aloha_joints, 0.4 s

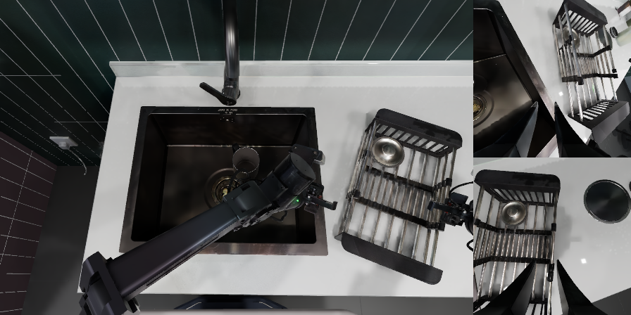R joints -38 78 68 -48 -11 -15, 298 -485 131, 52 -17 -84, -32 -95 0, 33. L joints -55 128 115 -34 5 -33, 340 -197 85, 29 -62 -73, -46 -76 46, 28. Camera 152 -36 758, 37 2 -93, 1 -100 -1
[-0.963, 2.237, 2.016, -0.595, 0.094, -0.568, 0.32, -0.670, 1.360, 1.192, -0.833, -0.195, -0.269, 0.38]

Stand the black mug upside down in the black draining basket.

[-0.868, 2.241, 2.002, -0.662, 0.148, -0.279, 0.33, -0.652, 1.297, 1.176, -0.856, -0.234, -0.304, 0.50]
